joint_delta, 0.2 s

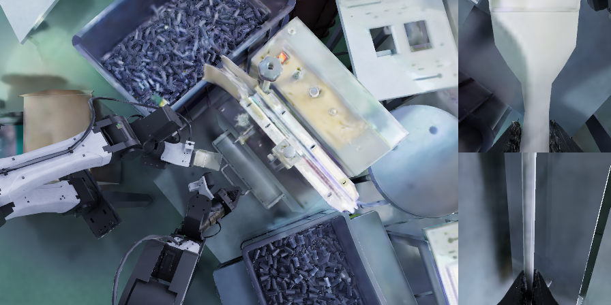R joints 35 119 26 56 26 -71, 354 -38 45, 85 4 -53, 53 3 85, 6. L joints -4 81 49 -45 5 44, 268 154 137, 21 -11 -97, -75 -65 -8, 23. Camera 316 -47 953, 9 13 -99, 81 -59 0

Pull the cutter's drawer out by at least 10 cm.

R580448398509557558494 L463532525514489539477
